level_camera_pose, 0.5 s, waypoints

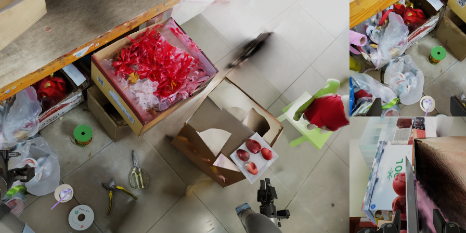R 766 1185 242, 3 -1 100, 0 100 1, 46. L -279 923 188, -5 88 48, 99 0 11, 87. Camera 1525, 23 89 40, 97 -25 0
R691796310503499600500600501046 L430731297495588548599500511087

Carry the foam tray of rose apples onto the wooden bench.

R690796326480500598500600500045
